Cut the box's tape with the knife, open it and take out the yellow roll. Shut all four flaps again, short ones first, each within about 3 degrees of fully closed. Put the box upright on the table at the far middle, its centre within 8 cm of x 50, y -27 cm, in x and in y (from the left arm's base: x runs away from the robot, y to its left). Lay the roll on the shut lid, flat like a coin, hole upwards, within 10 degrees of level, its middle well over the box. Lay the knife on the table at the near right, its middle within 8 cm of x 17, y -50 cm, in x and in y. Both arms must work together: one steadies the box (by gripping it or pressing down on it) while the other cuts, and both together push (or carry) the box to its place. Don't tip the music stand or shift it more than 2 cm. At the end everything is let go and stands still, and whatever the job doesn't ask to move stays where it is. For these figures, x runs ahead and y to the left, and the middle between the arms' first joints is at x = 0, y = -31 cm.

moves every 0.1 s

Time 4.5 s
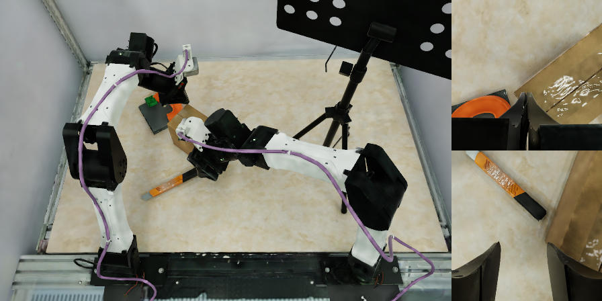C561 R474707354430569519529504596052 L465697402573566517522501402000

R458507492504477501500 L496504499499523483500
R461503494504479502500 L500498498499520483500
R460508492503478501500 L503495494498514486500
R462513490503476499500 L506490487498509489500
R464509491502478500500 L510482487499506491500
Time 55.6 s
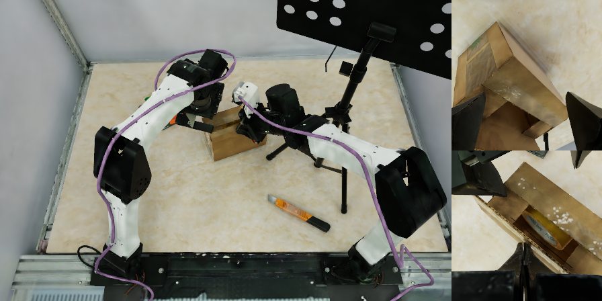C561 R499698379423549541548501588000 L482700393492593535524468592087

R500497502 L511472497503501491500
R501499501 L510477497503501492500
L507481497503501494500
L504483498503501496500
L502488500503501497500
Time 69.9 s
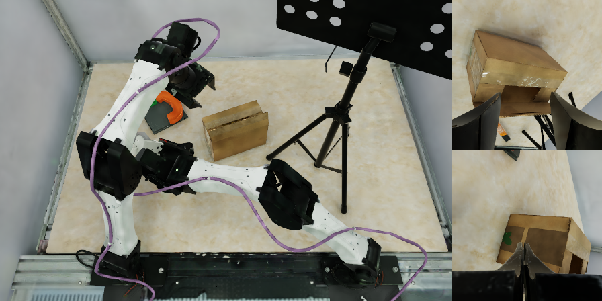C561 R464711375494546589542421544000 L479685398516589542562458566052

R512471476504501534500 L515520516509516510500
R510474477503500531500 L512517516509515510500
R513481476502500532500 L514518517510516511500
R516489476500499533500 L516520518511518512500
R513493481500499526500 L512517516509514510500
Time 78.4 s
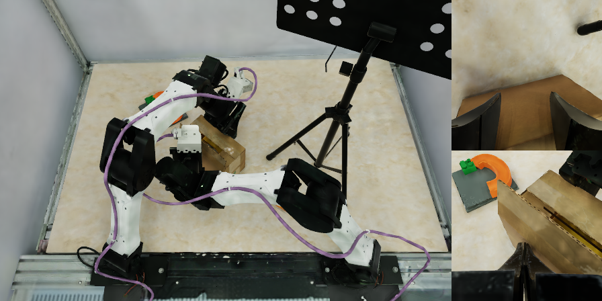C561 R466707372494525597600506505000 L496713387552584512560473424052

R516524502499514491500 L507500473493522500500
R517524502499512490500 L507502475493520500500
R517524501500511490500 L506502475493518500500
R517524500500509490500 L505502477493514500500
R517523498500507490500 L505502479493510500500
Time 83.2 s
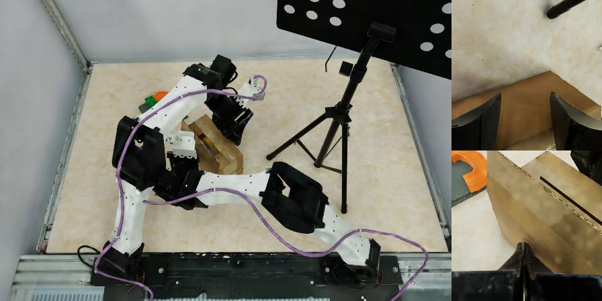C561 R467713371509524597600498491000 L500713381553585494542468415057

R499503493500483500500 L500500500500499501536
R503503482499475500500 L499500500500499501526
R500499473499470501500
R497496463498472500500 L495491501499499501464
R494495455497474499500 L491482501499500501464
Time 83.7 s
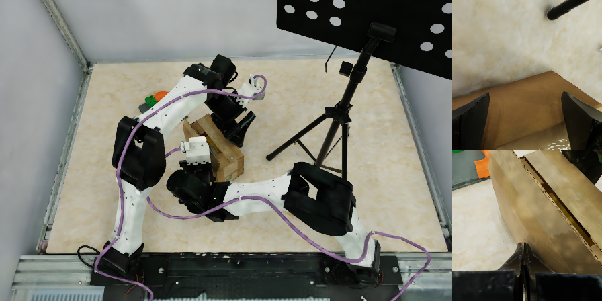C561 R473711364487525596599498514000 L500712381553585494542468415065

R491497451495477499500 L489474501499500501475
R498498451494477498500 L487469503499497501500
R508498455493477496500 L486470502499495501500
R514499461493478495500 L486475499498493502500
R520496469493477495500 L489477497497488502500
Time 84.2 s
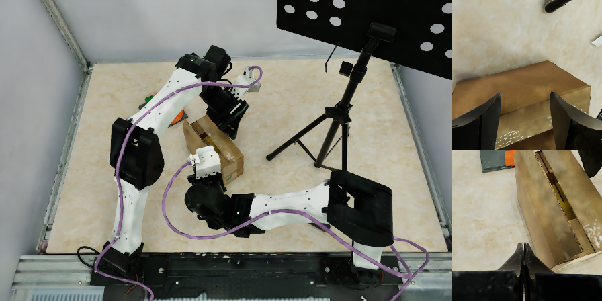C561 R476702350467527590594501534000 L497705381552585494546467417052

R524497473493475494500 L491474497497484502500
R523504477494476493500 L493472498499483501500
R526505486494474492500 L490470496499480501500
R528507494494473491500 L487471494499477500500
R522515495495476490500 L488478495499480500500
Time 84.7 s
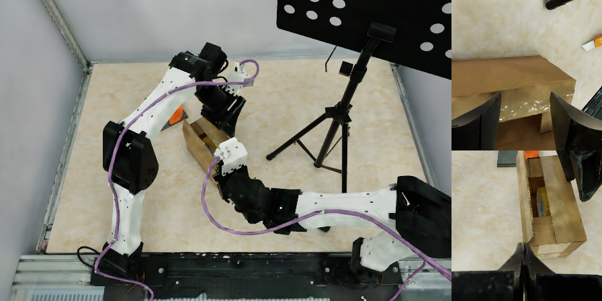C561 R489692348449529581585503553000 L494700378550587500561465429052

R518520498495474491500 L490481499499478500500
R511527499494470490500 L493483503499476499500
R502535505494472489500 L493486502498473499500
R493532512494477491500 L492485501498471499500
R478527509495481494500 L493483503499470498500
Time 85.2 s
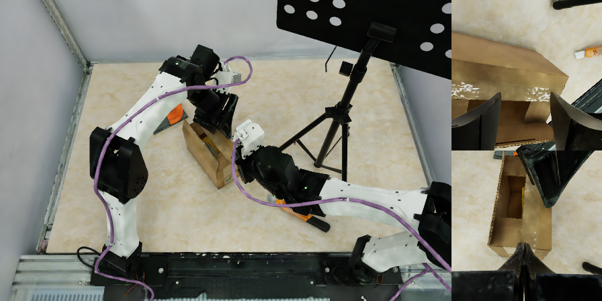C561 R496694356438535570575499567000 L491698376547588508579463451052

R469524508495484496500 L493483504500470497500
R465514500497488498500 L493486504499469497500
R467506492498491500500 L493488505499469497500
R468504484499492501500 L494490506499469497500
R467507479498493500500 L494490506499469497500
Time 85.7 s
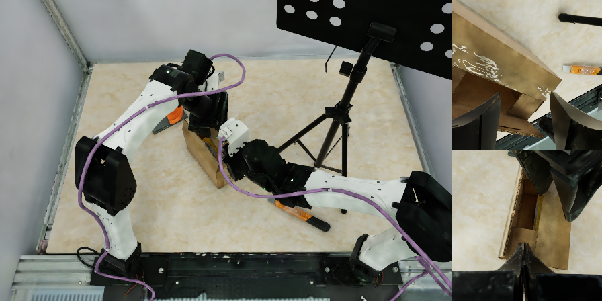C561 R488695356433537564568499573000 L488696374543589518590460481052

R469512479498495499500 L494491506498469497536
R471515481497496499500 L494491505497470497536
R486514491497500499500 L494494504496471498526
R497512501497503500500 L493497504496473499500
R504511506497505501500 L494497504497477500500
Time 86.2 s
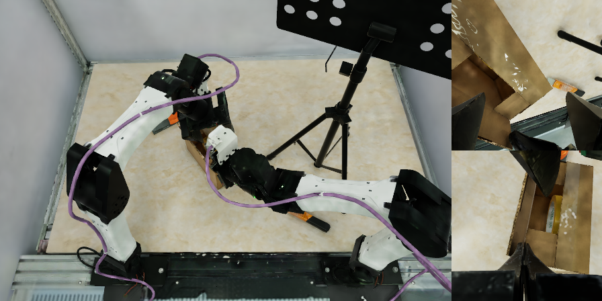C561 R483696352433538564568497573000 L487696374537589525590459512088

R506510507497505501500 L496495505499480499500
R507511506497504501500 L497492504500483499500
R508511506497504500500 L497492504500486499500
R507511505496503500500 L498492504501488499500
R507511503496502500500 L498493503500489499500
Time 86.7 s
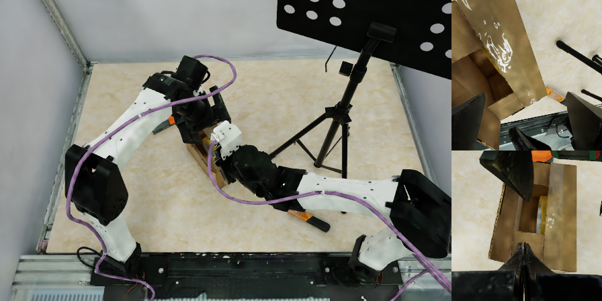C561 R486695356437537568573497568000 L486696374533590527587459529088

R507513502496502500500 L498493502501489500500
R504513500496501500500 L497492502499484500500
R502514498496500500500 L496492501497479501500
R501516496496499499500 L496492500495475501500
R500517496496499499500 L497491499494473502500
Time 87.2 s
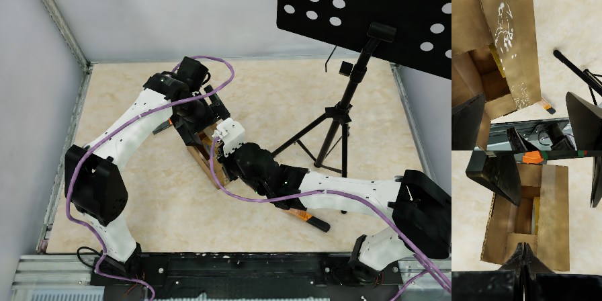C561 R487694357439536570575498567000 L485696375527592528580462547088

R500516496496498499500 L498490500496480501500
R500517496496498499500 L498488502499486501500
R500516496496498499500 L499488504502492500500
R498513495497498499500 L500489504503495500500
R496508496498498500500 L500489504503497500500
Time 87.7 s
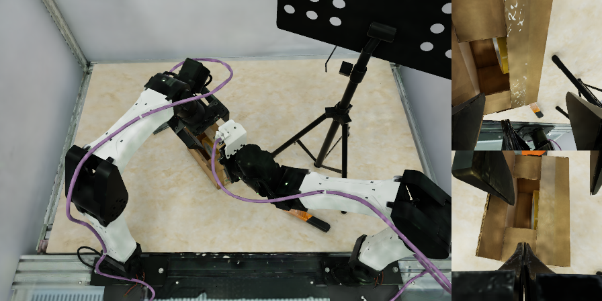C561 R488697357439538569575499566000 L484696374523593527573465559088

R496506497 L500489504503498500500
R497505498 L501489504503499500500
R497504499 L501491503
R498501500 L500495501
R498498500
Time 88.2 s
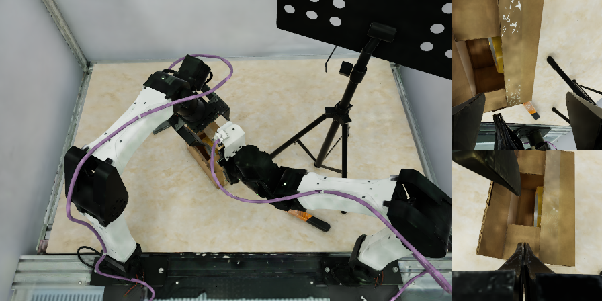C561 R488699356439540568574499567000 L485694375522593530572464559088

R499497501
R500498500
R500498501
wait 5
R491499496500498500500
R482499491500496500500
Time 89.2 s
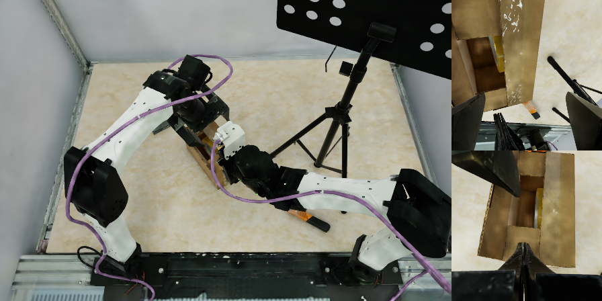C561 R487699356438539568574499567000 L484694375522593530572464559088

R476500487500495500500
R472497485501495501500
R473492487501497502500
R476490491502500503500
R482489495501501503500
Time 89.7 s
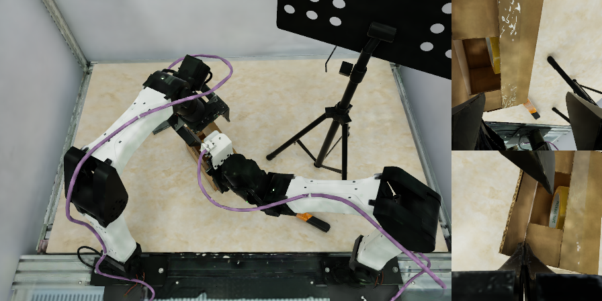C561 R480702351436541565570498571000 L484693375522593530572464559088

R487490497501501503500
R492490499501501503500
R493490500501501503500
R504493507501504503500
R514495513501506503500
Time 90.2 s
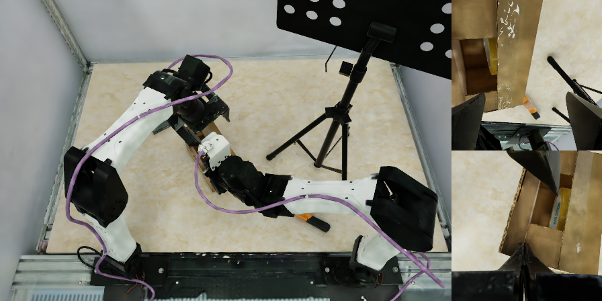C561 R480701350436541565571498571000 L484693375522593530572464559088

R515496513501506503500
R521501514501507502500
R523502514500507501500
R521500512501506502500
R516503509501505501500
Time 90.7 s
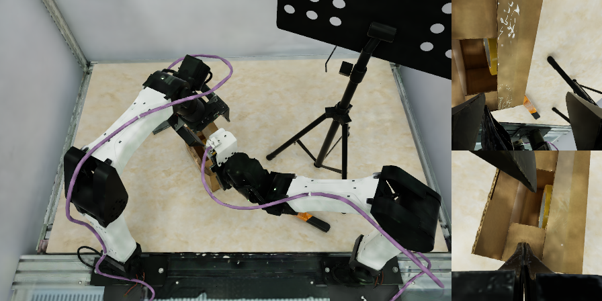C561 R484703354439540569574499567000 L484693375522593530572464559088

R512506506501504501500
R509509503
R509509503
R509512502
R509515502499502498500
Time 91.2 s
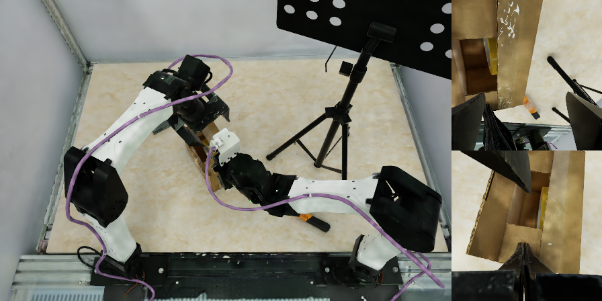C561 R484703355439537570575500566000 L484693375522593530572464559088

R509518502499502498500
R509520502498502497500
R509520502498502496500
R510520501497502495500
R511520500497502495500
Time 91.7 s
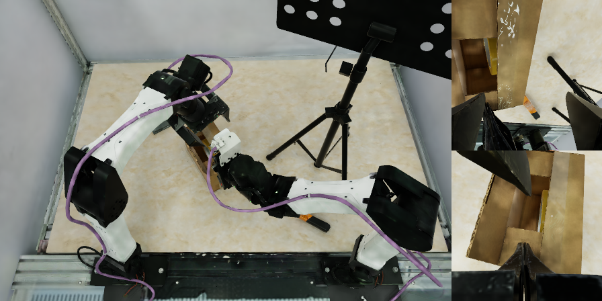C561 R484703355438534570575501566000 L484693375522593530572464559088

R511520500497502495500
R511520500497502494500
R511520500497502494500
R511520500497501494500
R511519500497501494500
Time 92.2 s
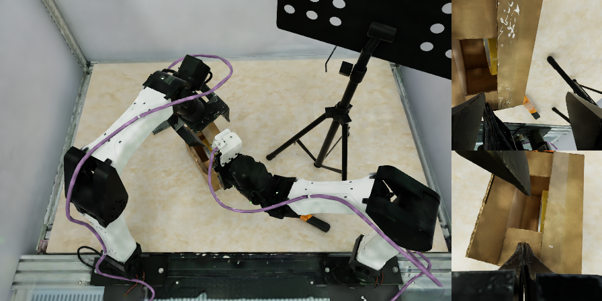C561 R484703356438533571576503565000 L484693375522593530572464559088

R510519500497501493500
R510519499497501493500
R509519498497500492500
R509518498497500493500
R508517498497500493500
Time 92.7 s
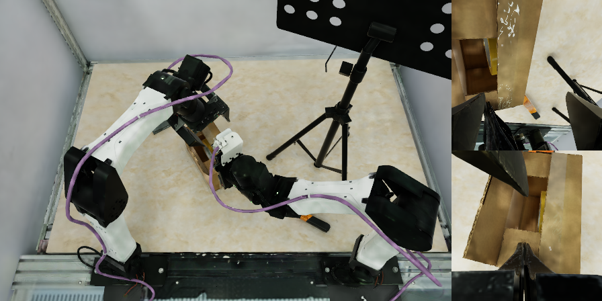C561 R484703356438532571576503565000 L484693375522593530572464559088

R508517498497500493500
R508517498497500493500
R508517498497500493500
R508517498497500493500
R508517498497500493500
R508517498497500493500
R508517498497500493500
R508517498497500493500
R508517498497500493500
R508517498497500493500 L491500511500505500500
R508517498497500493500 L481500521500510500500
R508517498497500493500 L473502528500512500500
R508517498497500493500 L467512527497513502500
R508517498497500493500 L469520513494511503500
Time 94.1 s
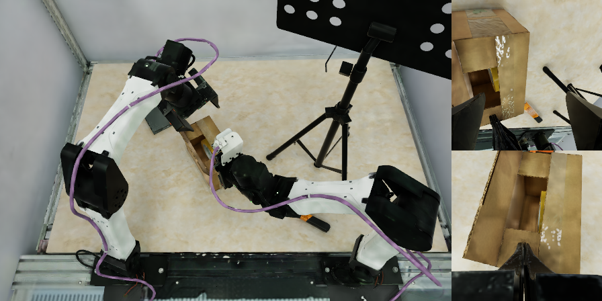C561 R484703356438532571576503565000 L476690385525591534576460551088

R508517498497500493500 L473521502493509502500
R508517498497500493500 L478518492494507501500
R508517498497500493500 L481517487494505501500
R508517498497500493500 L484520483494503501500
R508517498497500493500 L486520482495502500500
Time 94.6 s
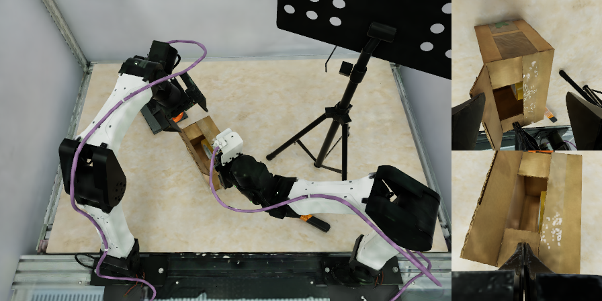C561 R484703356438532571576503565000 L468695385525592529579463548088

R508517498497500493500 L491512486497501500500
R508517498497500493500 L494507491
R508517498497500493500 L507501496
R508517498497500493500 L518498499
R508517498497500493500 L526497496
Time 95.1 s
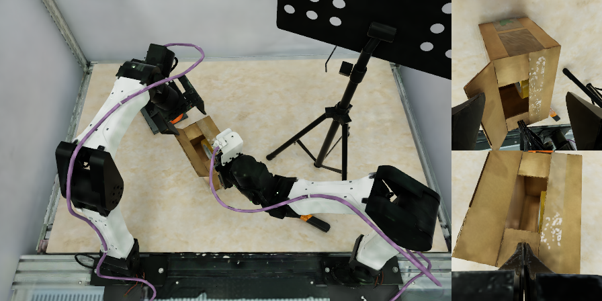C561 R484703356438532571576503565000 L469694384526592530580462547088

R508517498497500493500 L531498493497500500500
R508517498497500493500 L528509483494498501500
R508517498497500493500 L521515479493497502500
R508517498497500493500 L515517480493496502500
R508517498497500493500 L507517483494496502500
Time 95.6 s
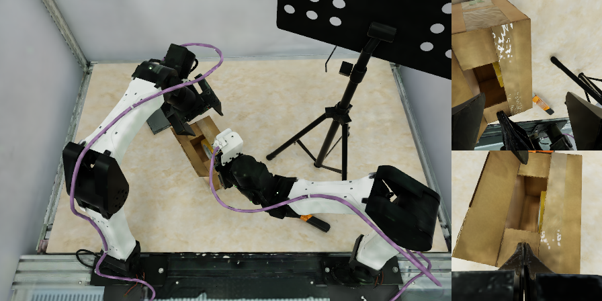C561 R484703356438532571576503565000 L480692380529591529581461544088

R508517498497500493500 L505515485495496502500
R508517498497500493500 L504510487497496502500
R508517498497500493500 L506507487498497501500
R508517498497500493500 L506506487498497501500
R508517498497500493500 L505507488498497501500
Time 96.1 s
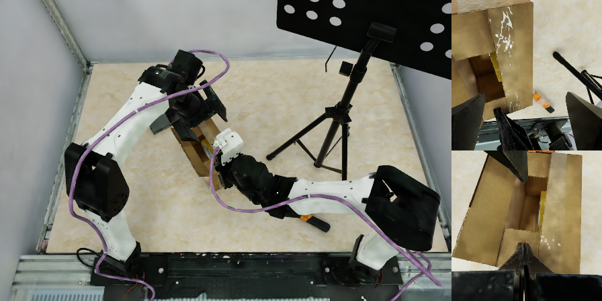C561 R484703356438532571576503565000 L483694377528592528580462546088

R508517498497500493500 L504508488498497501500
R508517498497500493500 L504509488498497502500
R508517498497500493500 L502509489498497502500
R508517498497500493500 L501507492498497501500
R508517498497500493500 L498508494498497501500
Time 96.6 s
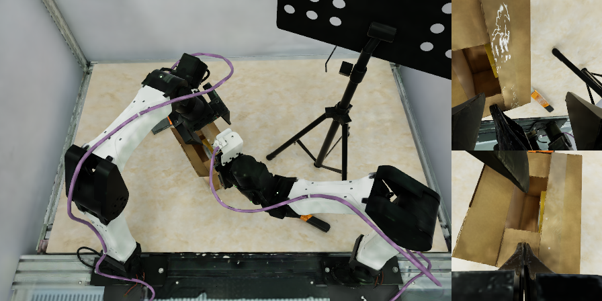C561 R484703356438532571576503565000 L485694375528592528580462546088

R508517498497500493500 L497508495498497501500
R508517498497500493500 L497508495498497502500
R508517498497500493500 L497508494498498502500
R508517498497500493500 L497506495498498502500
R508517498497500493500 L499504496
